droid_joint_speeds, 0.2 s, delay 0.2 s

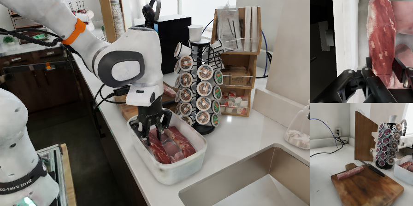R joints 31 -14 -42 -156 -19 144 92, 386 -67 78, -1 -2 -100, 100 3 -1, 39. Camera 199 -550 512, 34 80 -50, 90 -43 -8

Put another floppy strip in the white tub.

[0.00, 0.02, 0.01, 0.01, 0.02, 0.00, 0.02, 0.40]
